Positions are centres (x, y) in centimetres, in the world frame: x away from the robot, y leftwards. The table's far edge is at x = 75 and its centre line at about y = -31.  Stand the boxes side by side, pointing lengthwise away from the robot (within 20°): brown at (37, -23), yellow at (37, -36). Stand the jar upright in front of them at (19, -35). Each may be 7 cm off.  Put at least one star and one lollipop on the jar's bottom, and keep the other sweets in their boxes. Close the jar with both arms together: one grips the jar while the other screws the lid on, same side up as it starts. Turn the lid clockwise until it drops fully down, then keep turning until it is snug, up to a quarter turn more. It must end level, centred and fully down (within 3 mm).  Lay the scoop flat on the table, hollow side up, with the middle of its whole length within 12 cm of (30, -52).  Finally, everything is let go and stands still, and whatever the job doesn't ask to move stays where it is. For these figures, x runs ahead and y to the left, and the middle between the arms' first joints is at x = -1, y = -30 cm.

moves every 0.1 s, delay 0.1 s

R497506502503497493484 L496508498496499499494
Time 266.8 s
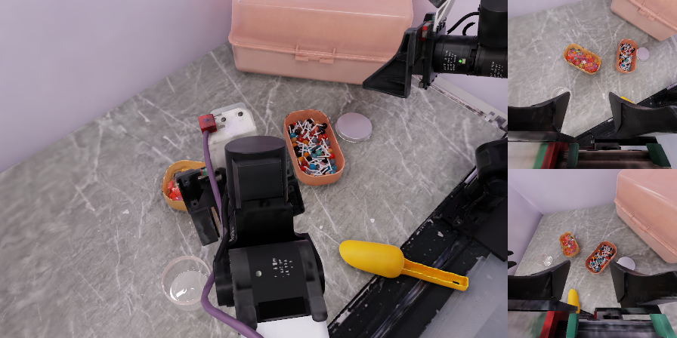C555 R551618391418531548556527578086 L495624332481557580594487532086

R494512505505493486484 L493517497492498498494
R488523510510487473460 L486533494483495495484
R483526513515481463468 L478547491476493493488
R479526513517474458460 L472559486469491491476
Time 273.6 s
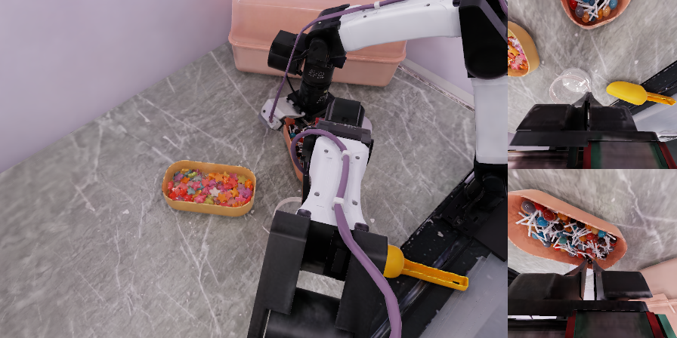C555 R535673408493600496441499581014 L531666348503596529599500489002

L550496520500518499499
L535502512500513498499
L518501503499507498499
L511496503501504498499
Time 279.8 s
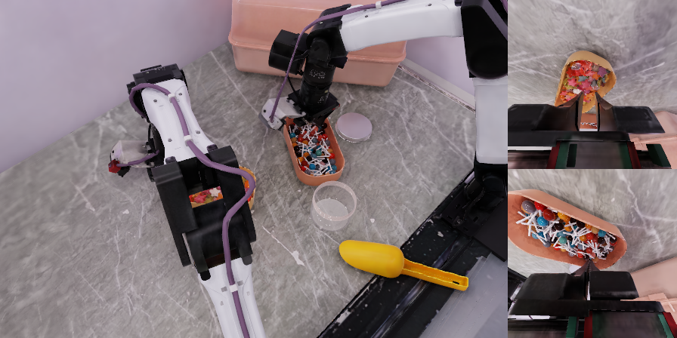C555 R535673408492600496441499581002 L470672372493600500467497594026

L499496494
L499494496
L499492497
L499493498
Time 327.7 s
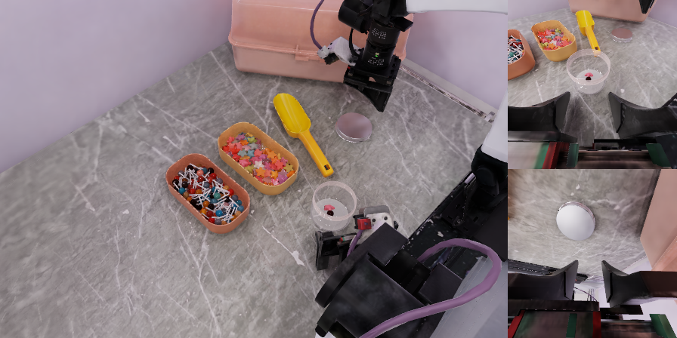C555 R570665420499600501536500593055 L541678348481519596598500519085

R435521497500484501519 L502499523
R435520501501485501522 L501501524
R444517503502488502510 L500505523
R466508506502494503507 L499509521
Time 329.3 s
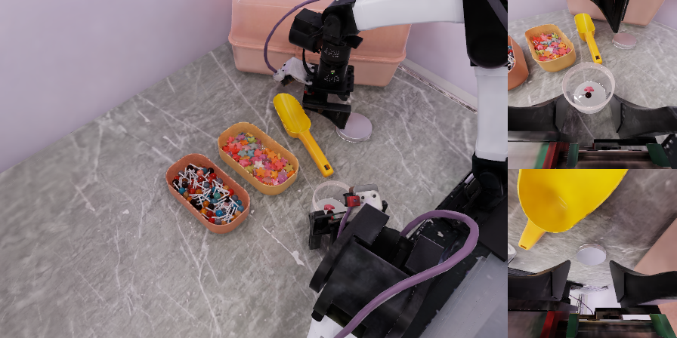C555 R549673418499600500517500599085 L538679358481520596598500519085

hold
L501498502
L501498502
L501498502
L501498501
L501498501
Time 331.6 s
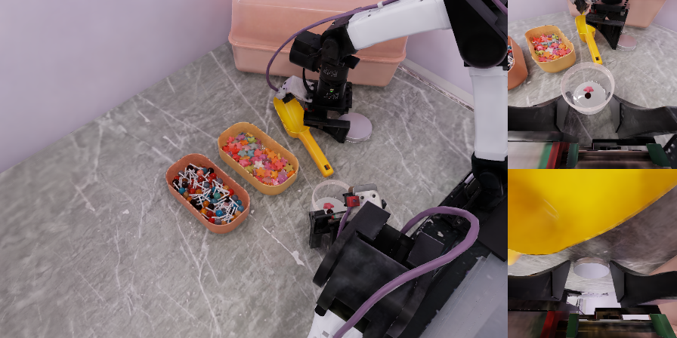C555 R550684417499600500515500599085 L539679359481518596598499520082

R510499500 L500503498
R510499500 L500503499
R510499500 L500503499
R510499500 L500503499
R510499500 L500503499
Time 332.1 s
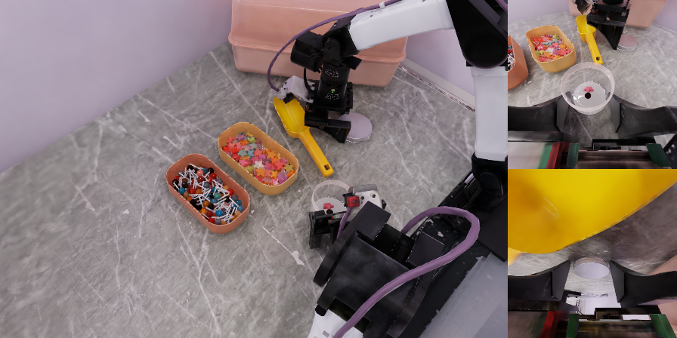C555 R551684417499600501514500599085 L538679359480518596598499520082

R509499500 L499503499
R506499499 L500503499
R502499499 L500502499
R500499498500500500493 L500502499
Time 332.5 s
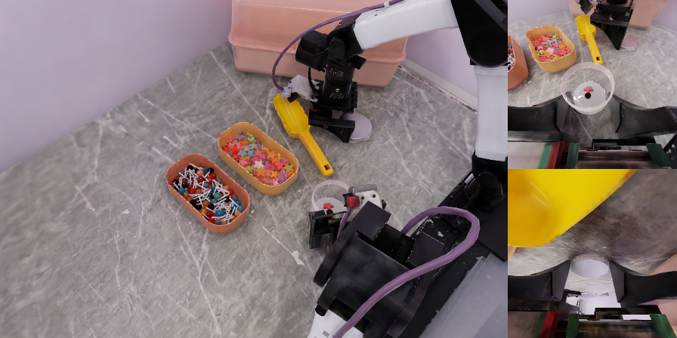C555 R553684417499600501516500599085 L538679359480518596598499520082

R499499499500500501493 L499502499
R499499499500500501494 L499502499
L500502499
L500502499
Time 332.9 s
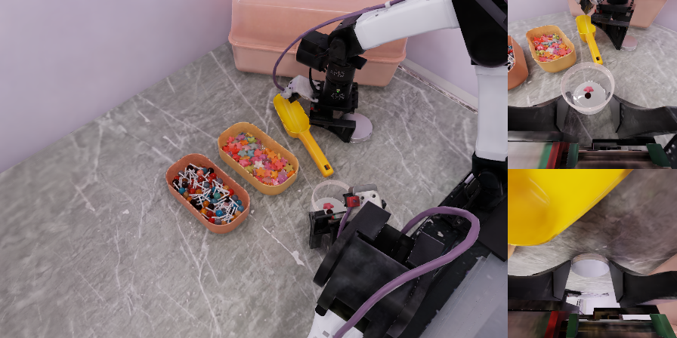C555 R554684417499600501516499599083 L538679359480518596598499520082

L500502499
R499499500500500500486 L500502499
L500502499
L500502499
L500502499
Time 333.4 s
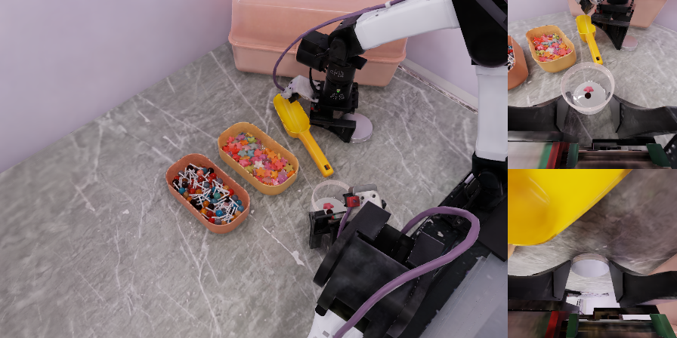C555 R554684417499600501516499599082 L538679359480518596598499520082

L500502499
L500502499
L500502499
hold
R499499501 L499502499
R498499501
R498499501
R498499501 L500502499
R498499502
R498499502
R498499502
R498499501
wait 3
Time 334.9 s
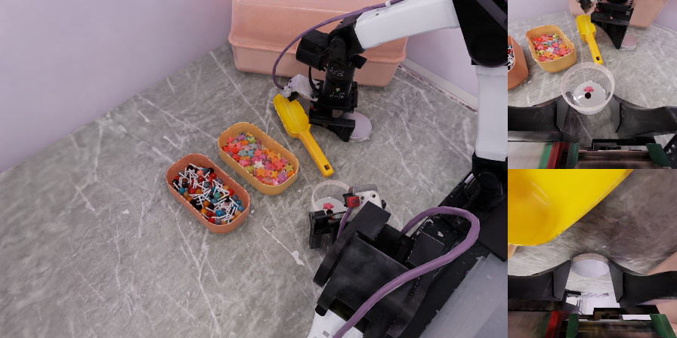C555 R553684417499600501516499599082 L538679359480518596598499520082

hold
R500490500
R500480500
R499462495500501500490
R499448488
R495444472499504499490
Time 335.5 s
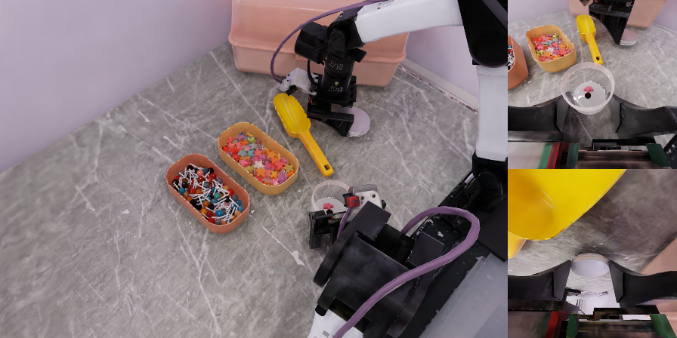C555 R551678419497600502516498599082 L538679359480518596598499520082

R490447457498505498490
R485462440496507496490
R484475432495509495490
R483487431495511495490
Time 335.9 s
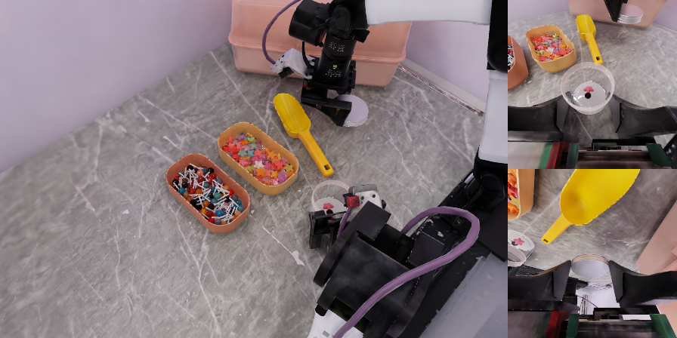C555 R545662409494600504519497598082 L538679359480518596598499520082

R481493432496513495490
R478497434497514496490
R476501434497514497490
R477508434497513495490
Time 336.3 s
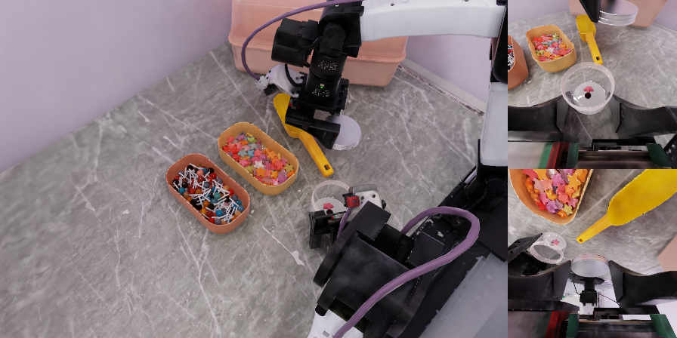C555 R536657389493600503525499597082 L538679359480518596598499520082

R479513435497512494490
R488516436498504493490
R496516438498496494490
R504520454499488494490
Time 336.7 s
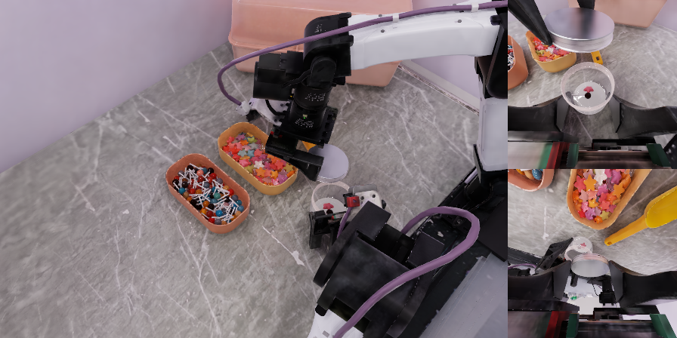C555 R528657370493600502529501596082 L538679359480518596598499520082

R507525470500484494490
R507524487500488494490
R508524496500492494490
R506521498500495494490
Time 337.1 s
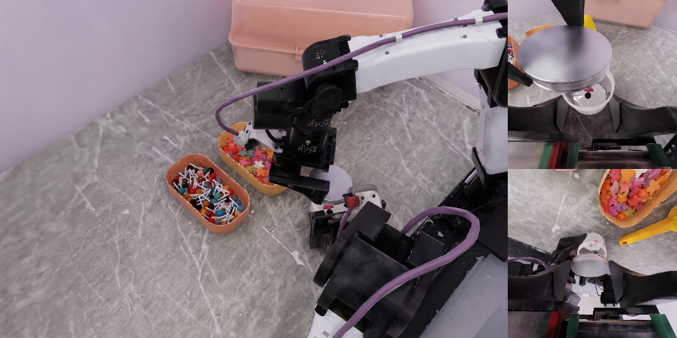C555 R529658360493600500519501598082 L538679359480518596598499520082

R506520498500496494490
R506519497500497494490
R506519497500497494490
R506518497500498494490
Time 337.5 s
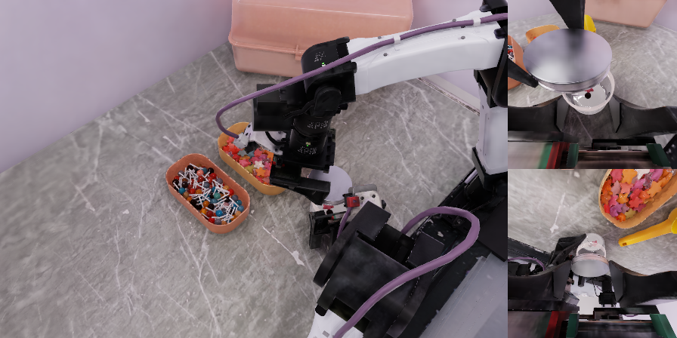C555 R529660361494600500517501599082 L538679359480518596598499520082

R505512497500498496490
R502504497
R500499498
R499497500
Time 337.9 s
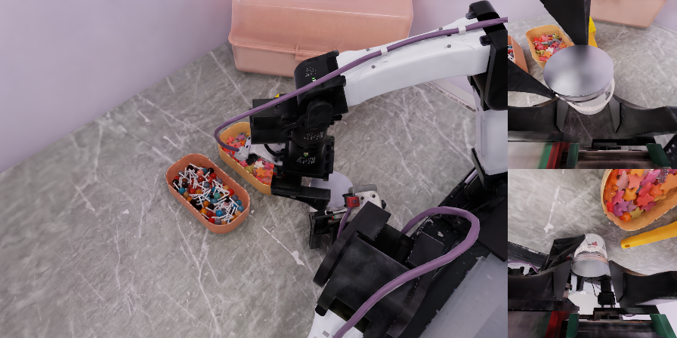C555 R531664360499600500515500599082 L538679359480518596598499520082

R500497501
R500497501
R500497501
R500497501
R500497501
R500498500
R500498500
R500498500
R501502500500501497490
R503506500499501493490
R503509500499500492490
R503512500498500490490
R503513500499500492490
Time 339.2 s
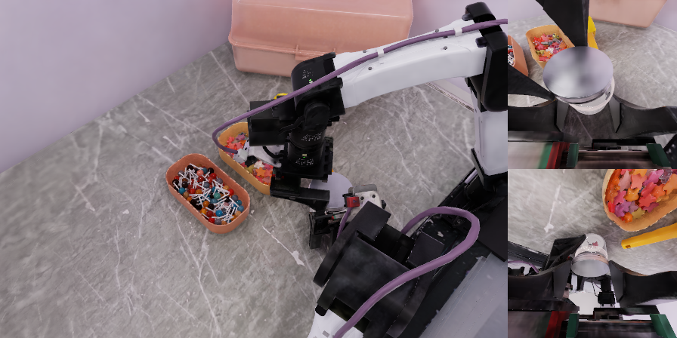C555 R530665360502600500515500599082 L538679359480518596598499520082

R503511501499501494490
R503507501500501496490
R503506502500501497490
R505507502500501497490
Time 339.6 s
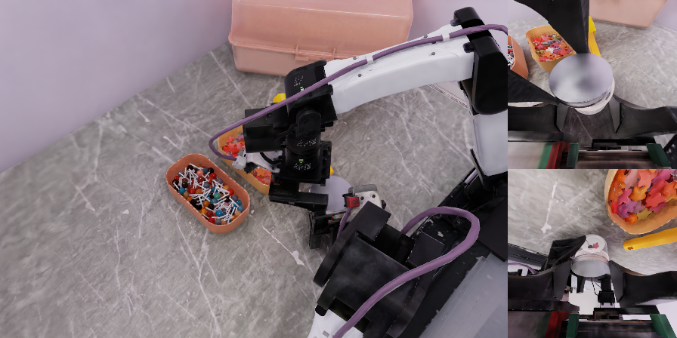C555 R531667359505600499514500599082 L538679359480518596598499520082

R507507501500501497490
R507508501500501500490
R505509501501501503490
R501507501501501507490
R499508501501501509490
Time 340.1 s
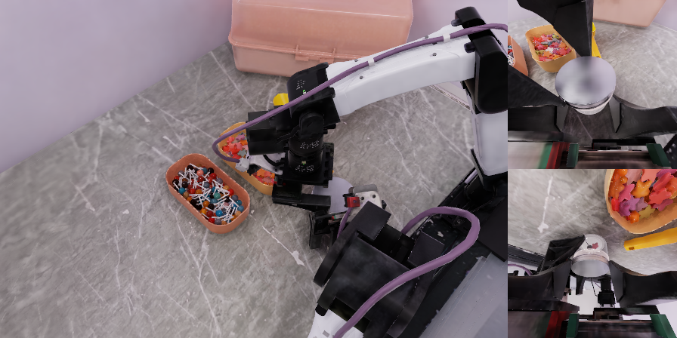C555 R532669359505600499514500599082 L538679359480518596598499520082

R499508500501501506490
R499509500501501504490
R499509501501505501490
R499510501501509500490
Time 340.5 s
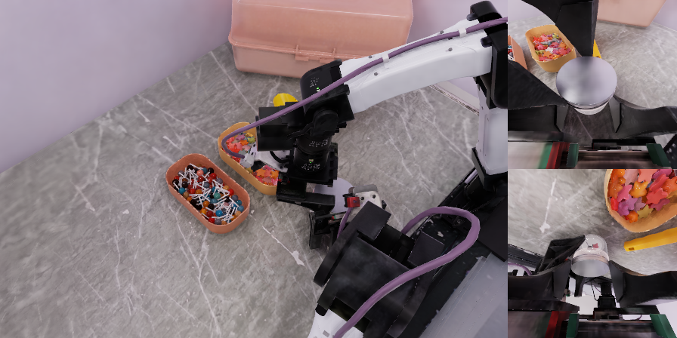C555 R533669359499600499514501599082 L538679359481518596598499520082

R499510502501512500490
R499510502501514500490
R499511503500514500490
R499511503500513500490
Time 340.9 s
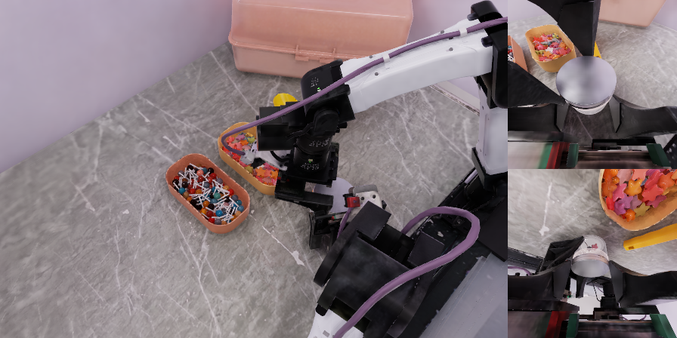C555 R533669360498600501520500598082 L538679359481518596598499520082

R499511502499511500490
R499511501499508500490
R499511500499506500490
R499510500499505500490
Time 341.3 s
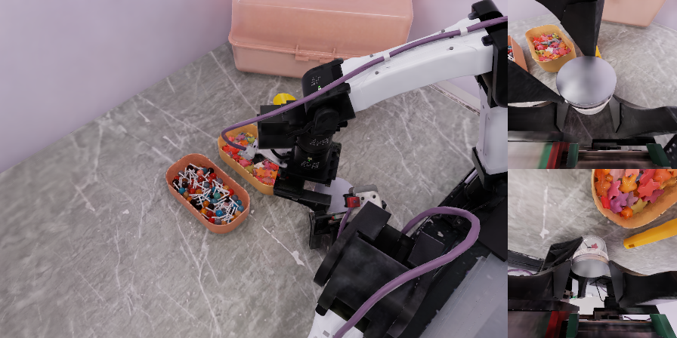C555 R533669360498600501525499597082 L538679359481518596598499520082

R499510500499505499490
R499510500499505499490
R499510500499505500490
R499510500499504500490
R499510499499503499490
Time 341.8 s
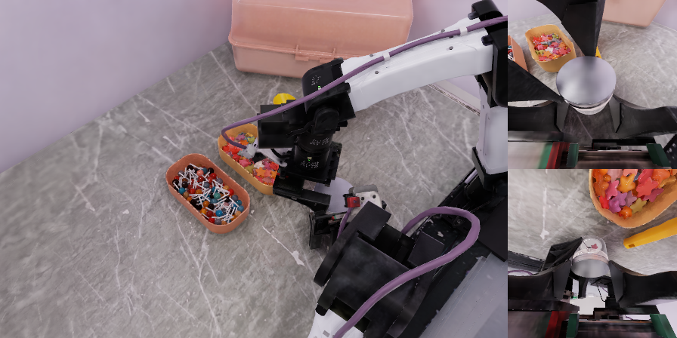C555 R533669361498600501527500596082 L539679359481518596598499520082

R500509499
R500508499
R500507499
R499507499
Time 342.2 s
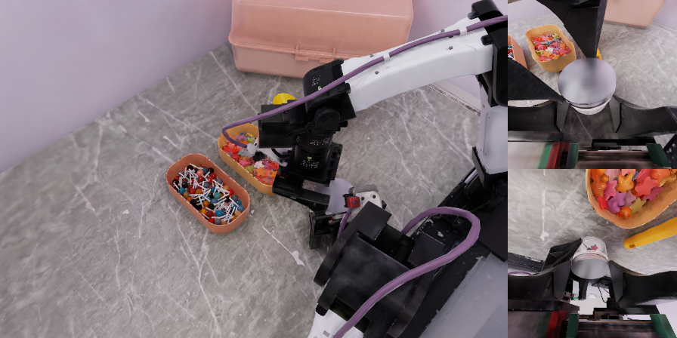C555 R533670361498600501529500596082 L538679359480518596598499520082

R500507499
R500507499
R500506499
R500506499
R500506499
R500506499
R500506499
R499506499
R499504499
R498501500
R498498501
R497495501
R496491501
R496487501
R494479501
R493471501
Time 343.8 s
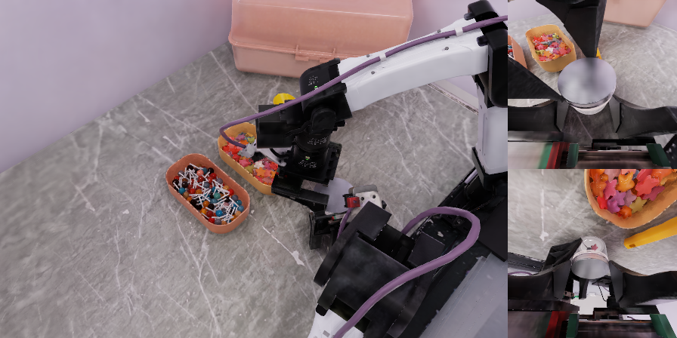C555 R533669361500600500530500596082 L538679359480518596598499520082

R492467511501502502490
R493464520501505502490
R499470529502506500490
R502475533502507499490
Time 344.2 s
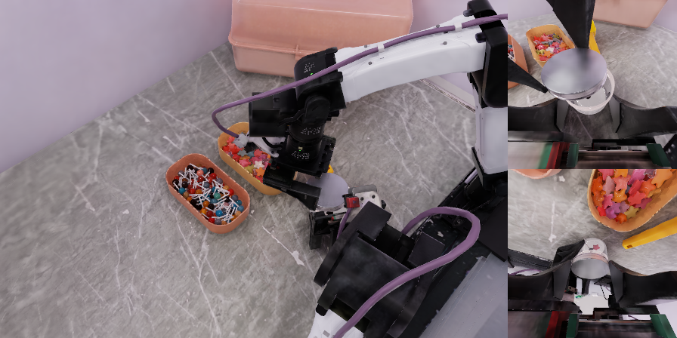C555 R528665363497600499533502594082 L538679359480518596598498521082

R505481523502504498490
R506484512
R505484505502498499490
R504484502502497499490
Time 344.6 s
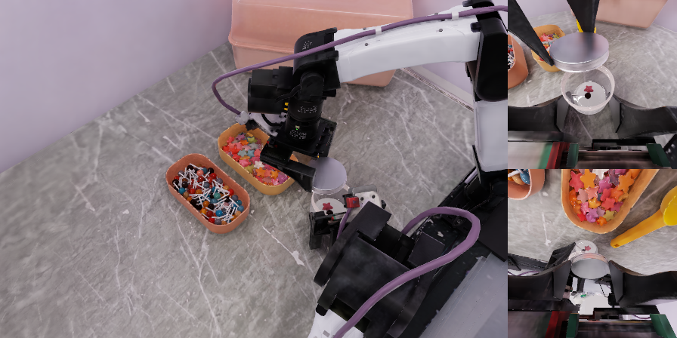C555 R528664370498600499541502591082 L538679359480518596598498521082

R503484502502497500490
R503484502502497500490
R503485502502497500490
R504489501502497499490
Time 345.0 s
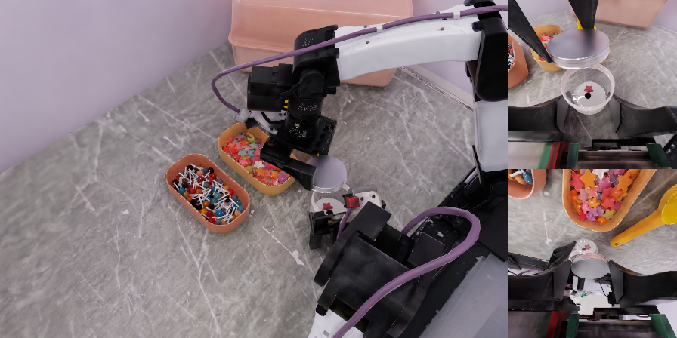C555 R528662370498600499541502591082 L538679359480518596598498521082

R504493501502498499490
R503496501
R501497501
R500498501
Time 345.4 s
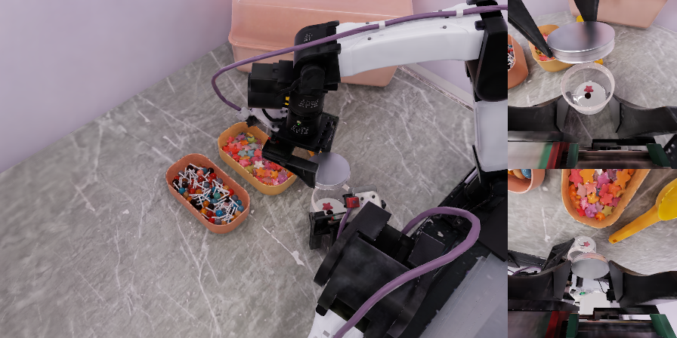C555 R529660370499600499539501592082 L538679359480518596598498521082

R499498500
R498498500
R498498500
R498498500
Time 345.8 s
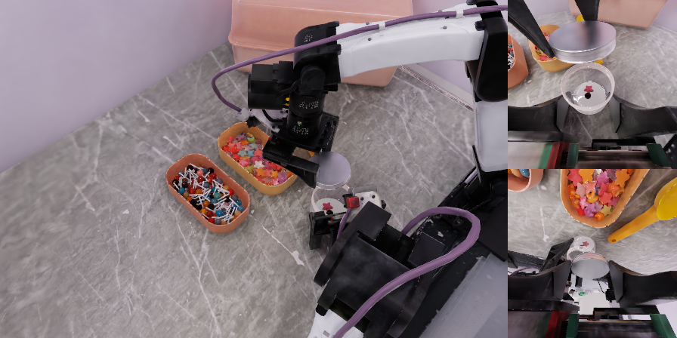C555 R530660370500600500539500592082 L538679359480518596598498521082

R498498500
R498498500
R498498500
R498498500
R499500492500497503490
R501503483500494504490
R503507476501491503490
R506514472501489502490
R506521479500491498490
R506526488499493495490
